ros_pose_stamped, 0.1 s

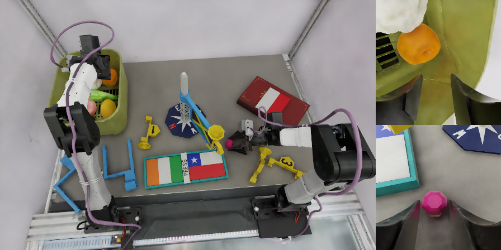R 261 -166 27, 16 92 -36, 99 -17 0, 47. L 611 351 146, 61 32 -73, 78 -10 62, 45. Camera -33 32 816, 45 -3 -89, -7 -100 -1
right_pose: {position: {x: 0.2610, y: -0.1664, z: 0.0270}, orientation: {x: -0.629, y: -0.532, z: -0.433, w: 0.365}}
right_gripper: {position: 0.0465}
left_pose: {position: {x: 0.6111, y: 0.3507, z: 0.1459}, orientation: {x: 0.651, y: 0.662, z: 0.352, w: 0.115}}
left_gripper: {position: 0.0454}

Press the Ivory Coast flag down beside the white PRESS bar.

right_pose: {position: {x: 0.2610, y: -0.1664, z: 0.0280}, orientation: {x: -0.625, y: -0.537, z: -0.434, w: 0.365}}
right_gripper: {position: 0.0470}
left_gripper: {position: 0.0300}
